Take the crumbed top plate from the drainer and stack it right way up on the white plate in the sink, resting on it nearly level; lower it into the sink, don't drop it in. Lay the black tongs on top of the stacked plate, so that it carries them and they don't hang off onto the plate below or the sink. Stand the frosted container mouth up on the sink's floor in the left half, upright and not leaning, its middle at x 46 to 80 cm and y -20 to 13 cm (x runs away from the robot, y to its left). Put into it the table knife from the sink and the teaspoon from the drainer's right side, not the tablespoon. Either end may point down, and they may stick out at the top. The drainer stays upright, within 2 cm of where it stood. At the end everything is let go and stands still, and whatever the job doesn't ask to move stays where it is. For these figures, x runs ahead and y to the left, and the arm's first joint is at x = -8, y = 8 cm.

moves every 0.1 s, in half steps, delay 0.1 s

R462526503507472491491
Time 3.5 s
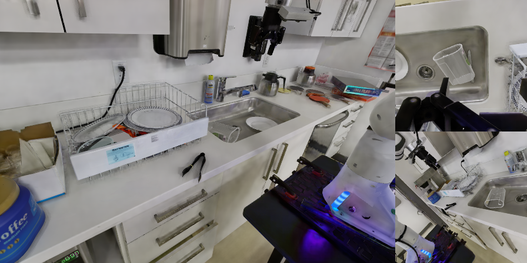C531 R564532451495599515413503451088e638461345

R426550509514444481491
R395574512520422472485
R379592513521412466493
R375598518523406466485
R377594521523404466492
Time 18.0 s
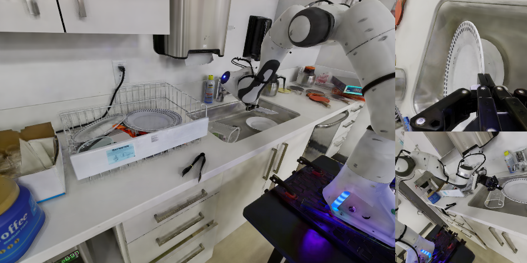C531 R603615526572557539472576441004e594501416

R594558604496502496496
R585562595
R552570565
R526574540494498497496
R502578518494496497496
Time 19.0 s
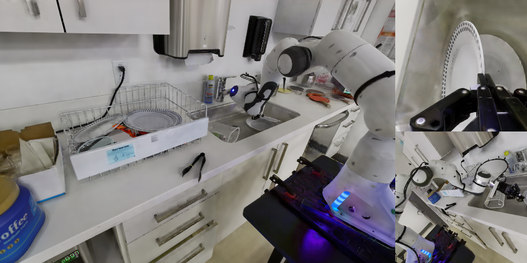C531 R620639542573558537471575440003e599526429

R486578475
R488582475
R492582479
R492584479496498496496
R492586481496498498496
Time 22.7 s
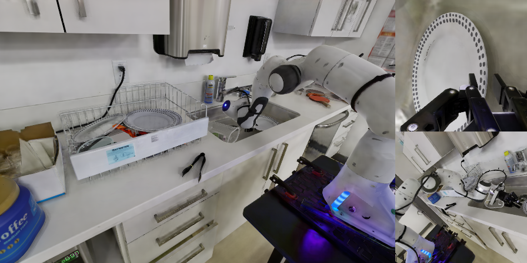C531 R611655537573557537473575440026e594538428

R474354456494492501500
R471360444490482501500
R455386422484460497512
R437412401478440498512
R425436382472424497520
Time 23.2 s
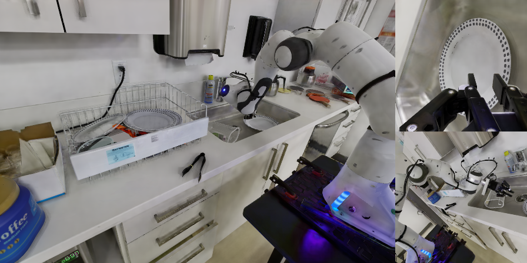C531 R602631534570556545482574435033e591516422

R422446371468416497511
R424452368465414495518
R424452370463412495510
R425476380465414495512
R426498390465416495500
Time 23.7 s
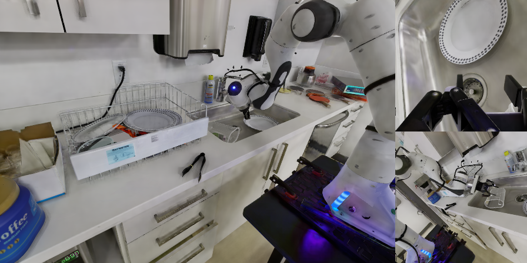C531 R584623517542563565526561425056e592495410

R427532402467420495500
R424558415469422495500
R450550442478446496500
R475534468486472499500
R491522487492490503500
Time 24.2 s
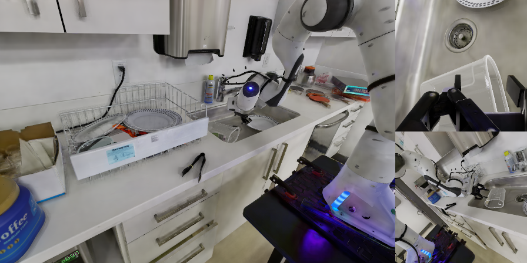C531 R570627503512574567563546437060e595489406

R495514494494498505500
R498510498
R498510498
R500508502
R502508504
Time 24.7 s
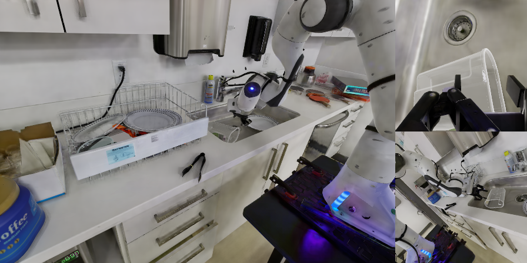C531 R568629501510575565565545438060e595489406

R502506504
R502502502
hold
hold
hold
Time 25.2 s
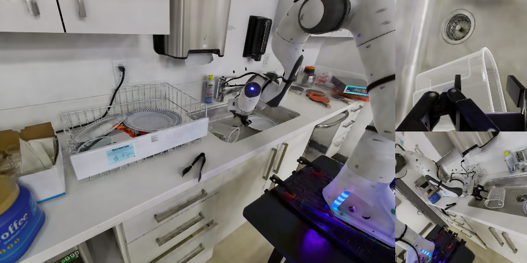C531 R569630501509576564563545437060e594490408

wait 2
R482528500
R462558500
R450584505
R443600509
R458592526
R474580541
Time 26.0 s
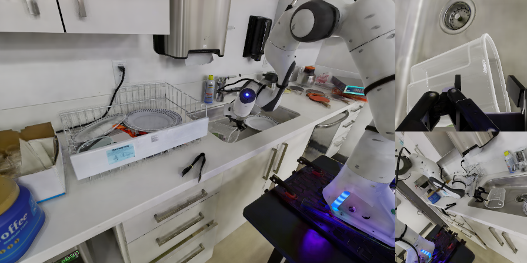C531 R563639501509577564564545437060e591497410

R489566551
R495558557
R498542542
R498528526
R495518511
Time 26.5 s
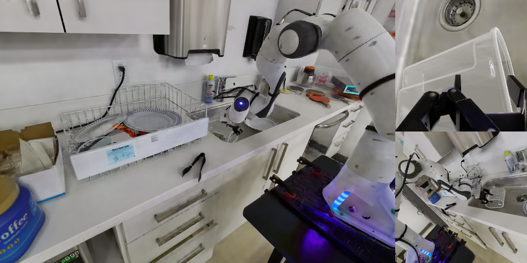C531 R562649508509575565564545438060e587508416

R494510503
R494506499
R496506498
R500506498
R502504500
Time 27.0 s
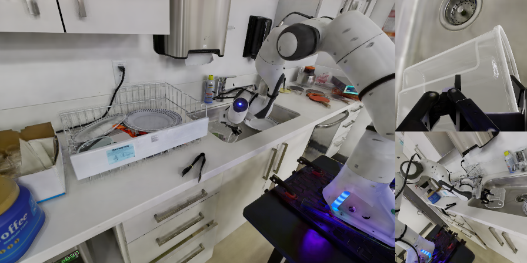C531 R561650509509576565563546438060e587509417

R502504500
R502502502
hold
hold
hold
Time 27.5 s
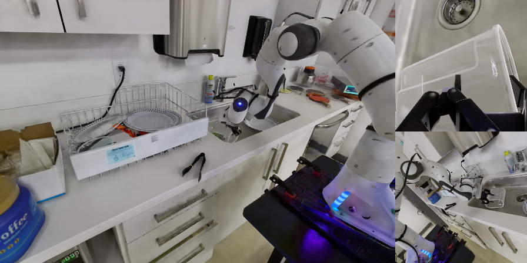C531 R561651509509576564563545437060e588509417

R500496500502500498482
R498492502502500498482
R498488500500500498468
R498486496500500498475
R497480492498498498466
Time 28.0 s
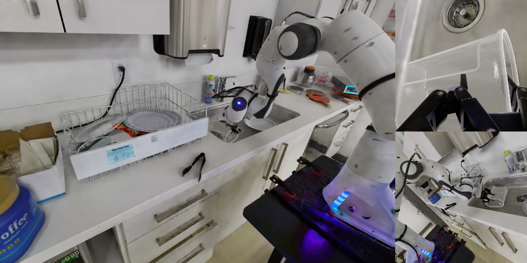C531 R560649511510575566563546438047e588509417

R497474490498498498467
R497464490496498498460
R497458488496498498460
R499438490491502491460
R501420492487504485463
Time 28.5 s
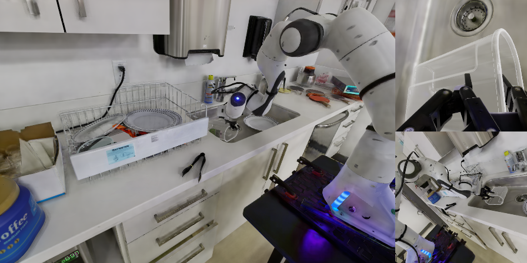C531 R558643514510574566563547438036e589506416

R503404494482506480466
R507392493482506476468
R524398496477508470473
R536404503475510466477
R566422518470512461482
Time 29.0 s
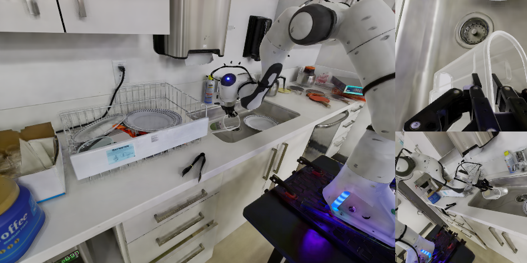C531 R557626518524578558564532430016e592499413

R586440534468514457486
R603460551466516453491
R605468567465516451500
R568480558477512466500
R528492544488506481500
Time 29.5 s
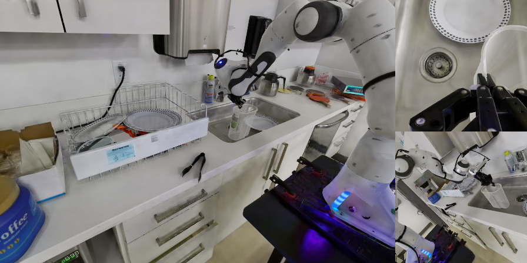C531 R575615523552577536560497420004e596498415

R498500526497502492496
R489498515
R489490511
R493486511
R495486509
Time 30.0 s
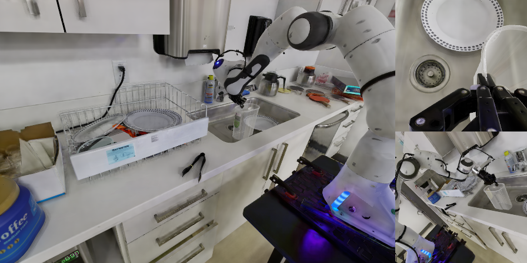C531 R578616527557576532559490420004e595504419

R496490504
R498496500
hold
hold
hold
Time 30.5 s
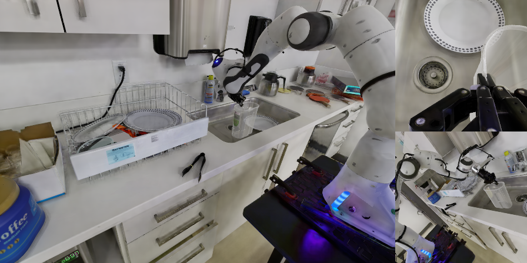C531 R576615528557575533559491420004e595504419

R504500500
R504500500
hold
hold
hold
hold
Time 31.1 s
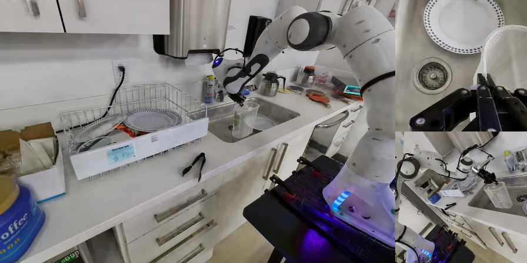C531 R577615528557575533559490420004e595505419

hold
R508520503500500502496
R515538509498500504496
R513550509
R507556509
R501546510
R497534510
R493520513
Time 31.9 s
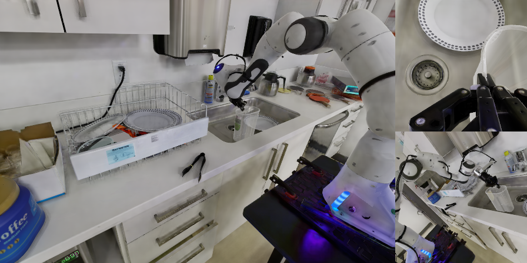C531 R580622527558575531559489420004e594508420

R493512515
R493506515
R493504515
R493504515
R493504515
R493506515
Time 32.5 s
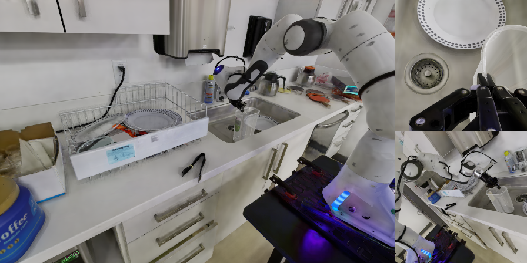C531 R579624527557576531559489420004e594509421

R495506513
R499504508
R498502504
hold
hold
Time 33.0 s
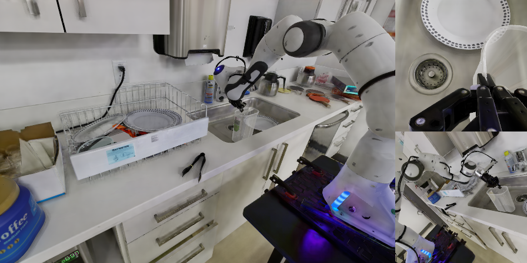C531 R579625529556576532559491420004e594510421

hold
hold
hold
hold
hold
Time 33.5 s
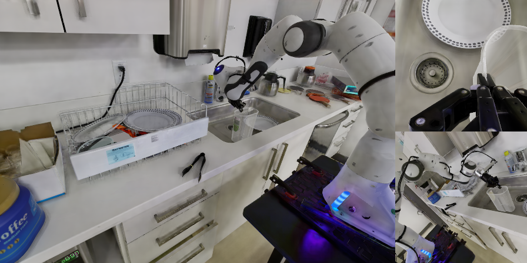C531 R578625529556576532559491420004e594510421

hold
hold
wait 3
R502498498500500500532
R502498498500500500532
R502500498500500500531
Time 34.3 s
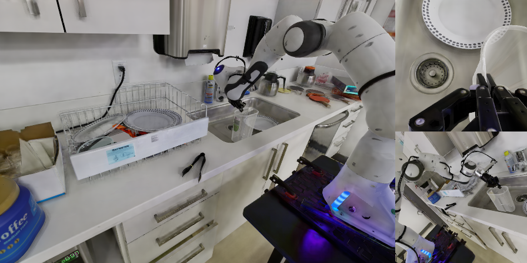C531 R579625529556576533559491420010e595510422

R502500498500502500521
R502500498500502500512
hold
hold
hold
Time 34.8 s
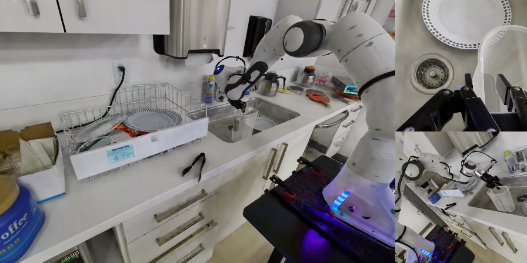C531 R579625529556576533559491420036e595509421

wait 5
R496458496
R491416495
R476400482501512512500
R461398469502522522500
R443432447506544542500
R429466432509564557500
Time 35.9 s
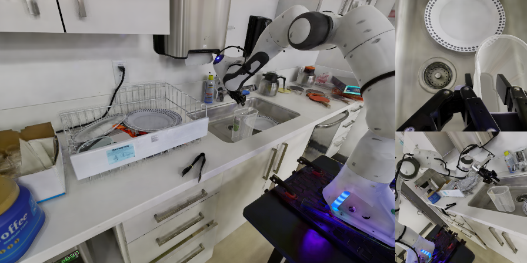C531 R575612528554579530553497415036e596503419

R421494425512576567500
R419504425513582573500
R415506429515584575500
R415504429515586577500
R417498429517586577500
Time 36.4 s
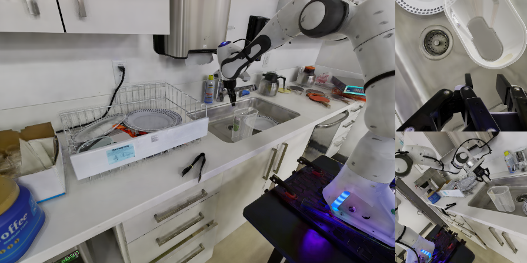C531 R558609516527595517504516401036e600495415

R419496427517588575500
R427506426515584571500
R435518428514578567500
R454558438511564553500
R473592448510552543500
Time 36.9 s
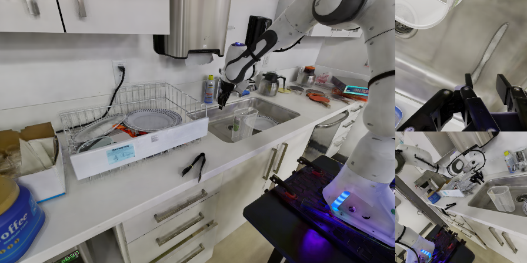C531 R540613504489597522443512419036e603489411

R484624459507540533505
R489646473509534527505
R490660483508532523507
R489666491510530523500
R490620503509520515500
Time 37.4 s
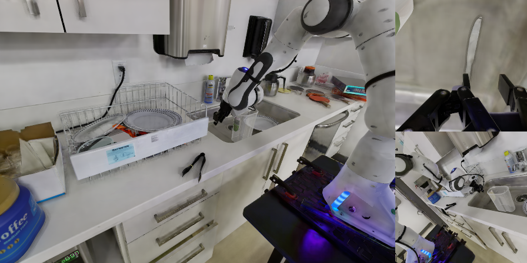C531 R537634494478594527426502433043e599495414

R495572513507512509500
R496526526506506503500
R499498534508504501500
R499492532508502499500
R502496526506502499500
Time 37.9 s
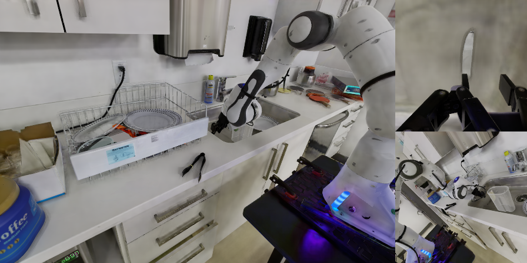C531 R536647492475592530422499438044e594505418

R504500518
R501504510
R500506504
R500506502
R500506500
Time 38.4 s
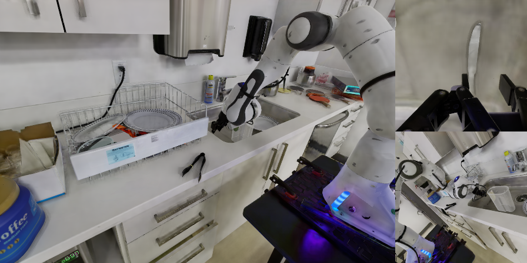C531 R536646495475591532421500439044e593505418

hold
hold
hold
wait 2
R495534509
R490572517
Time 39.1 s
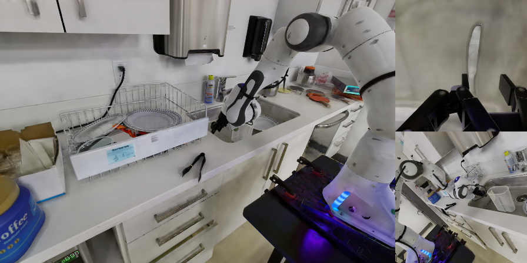C531 R536647495475591532421500439044e592507419

R486602523
R483622530
R483610530
R482592528
R486564521
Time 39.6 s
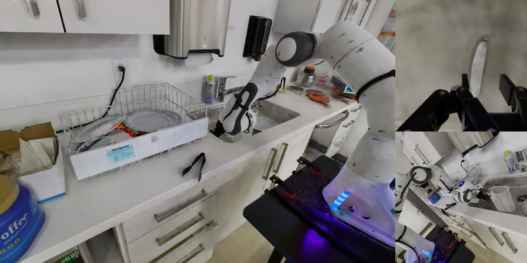C531 R535663497476592531421500439044e590519423

R490542517
R491524511
R495514509
R496506504
R498506502
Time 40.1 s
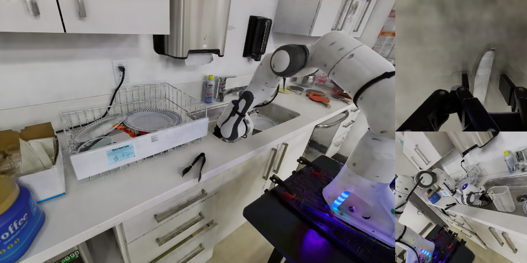C531 R533670500475591532421500439044e589528424

R500506500500498498460
R500506498500498498460
R502506498500498498460
R504508496500498498468
R508508497500498498478
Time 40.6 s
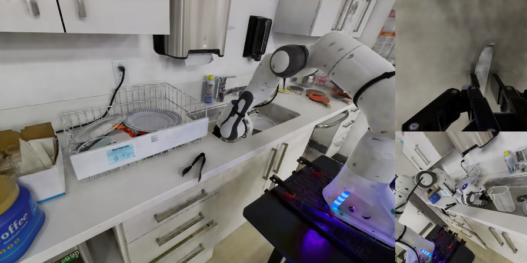C531 R533669500474591533421500439019e589528424

R506508495498498498485
R506508495498498498485
R506508495498498498485
R506508495
R506508495
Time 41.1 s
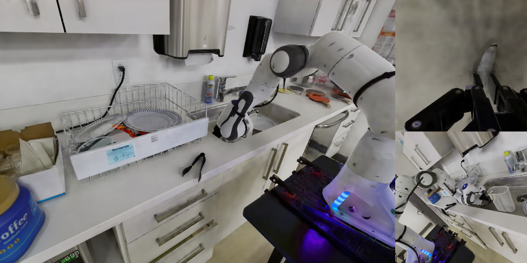C531 R533669501474591533421500438015e589528424

R506508495
R506508495
R506508495
R506508495
R506508495
R506508495
R506508495
R506508495
R506508495
R506508495
R505460493
R507412491
R509364489
R511324487
R516300478
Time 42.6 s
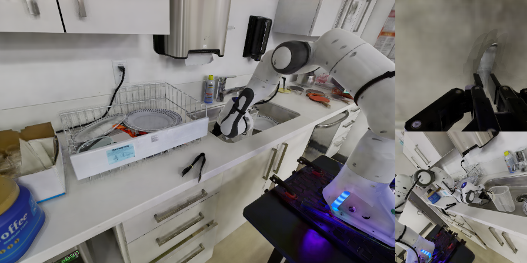C531 R532663502474590534422501438015e589522423

R519294470494500497490
R527298465493492489490
R533306463492484481490
R541310466491464465490
R550314473489448451490
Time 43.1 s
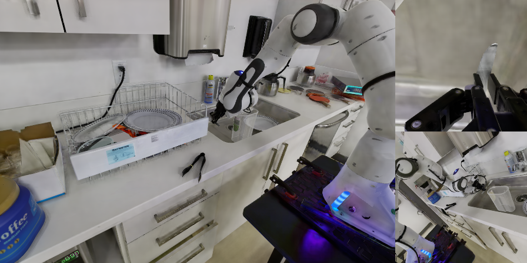C531 R533631503478592532424505435015e595498414

R556314481490438439490
R559314491492432434490
R565326506492430432490
R572340517494428430490
R589364534494428430490
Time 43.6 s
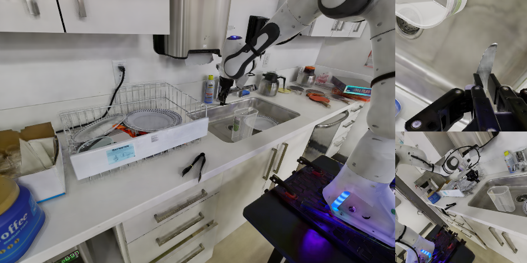C531 R543601501505598521461522410015e602482404

R605386547494428430490
R626406561494428430490
R641418573494428430490
R652424578496430430490
R654426580496430430490
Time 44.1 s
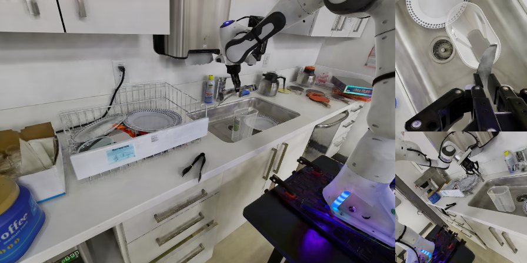C531 R563584510537589526517521404015e603480401

R654424578496430430490
R651422574494428430490
R607440546496450452490
R562456518498470474490
R520466500501484492490
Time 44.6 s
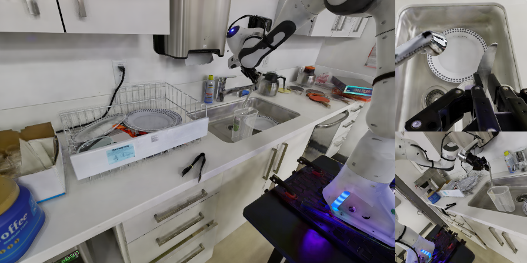C531 R590576524557571540557500418015e606480402

R501470494504490498490
R499472494504492500490
R499474494506494501490
R499478494504496502490
R499484494
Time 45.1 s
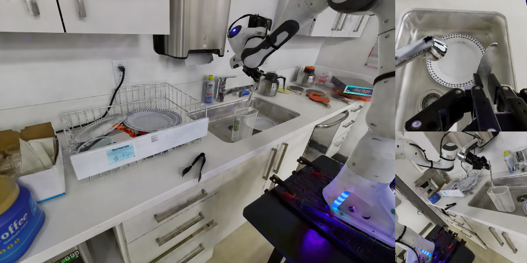C531 R591573525557570543561498421015e607478401

R500494496
hold
R500506502
R500506504
R501504506
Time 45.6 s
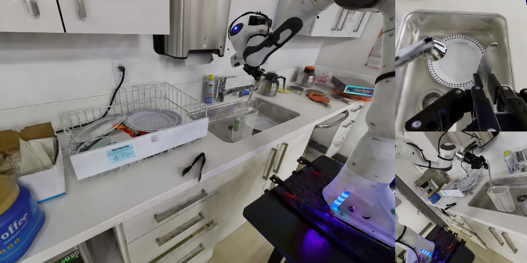C531 R591571523557570544562499422015e608477399

R501504506
R499502506
R499502506
R496502504
R497502506
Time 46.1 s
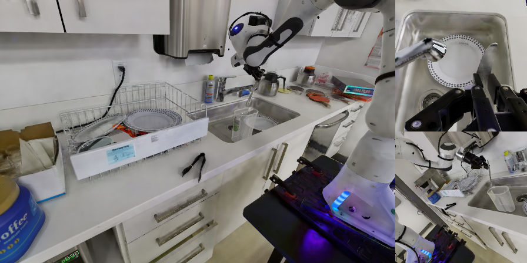C531 R591572523557570544562499421015e608477399

R499502506
R499502506
R499500506
R498500504
hold
hold
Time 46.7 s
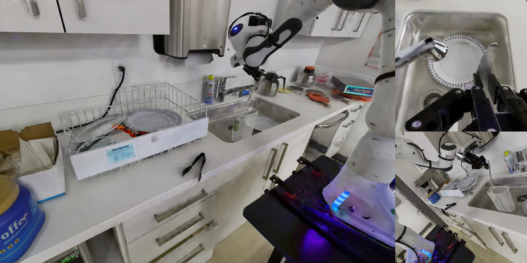C531 R591572524557570544562500421015e608477400

hold
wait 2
R502550498
R500602496
R500650496
R500678496
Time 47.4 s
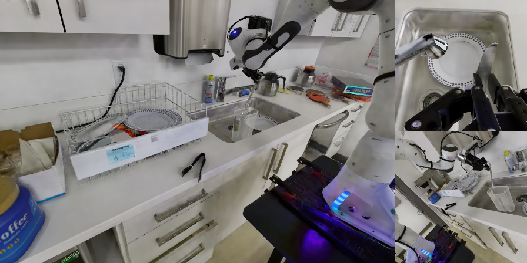C531 R591578524557570544562500421015e607480402

R502684498
R502678500
R500652502
R497626506
R495600509
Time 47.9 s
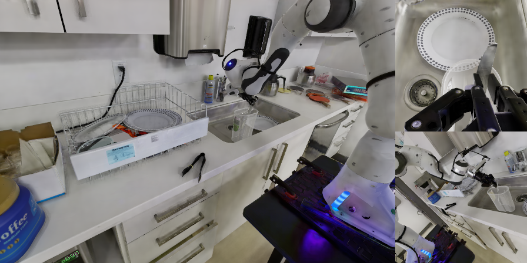C531 R591612522557571543561498421015e601492413

R493584511
R495552511
R497526510
R497506510
R499494508
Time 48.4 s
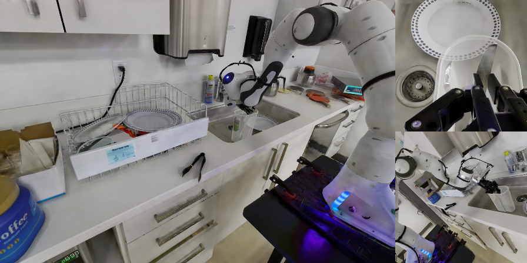C531 R590626522557571542561499421015e598500418

R501494506
R500496502
hold
hold
hold
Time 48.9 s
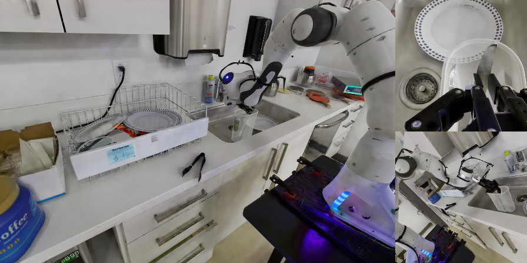C531 R590625524557570544562500421015e597501418

R502502496
R502502496
R502502496
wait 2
R502500498500500500517
R502500498500500500517
R502498498500500500517
